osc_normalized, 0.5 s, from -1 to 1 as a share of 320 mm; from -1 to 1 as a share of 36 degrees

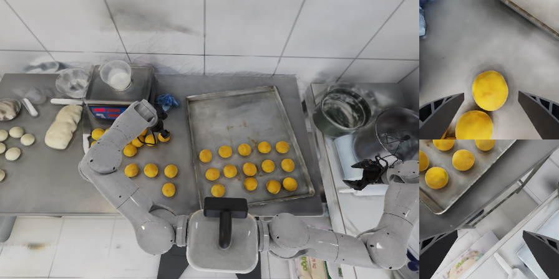R 284 -607 155, 27 34 -90, 79 -61 0, 89. L 498 319 75, 15 -14 -98, -68 -73 0, 83. Camera -14 49 1135, 41 1 -91, 5 -100 1

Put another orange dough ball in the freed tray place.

[0.000, 0.000, 0.000, 0.000, 0.000, 0.000, -1.00, -0.003, 0.001, -0.090, -0.008, 0.006, 0.201, -0.86]
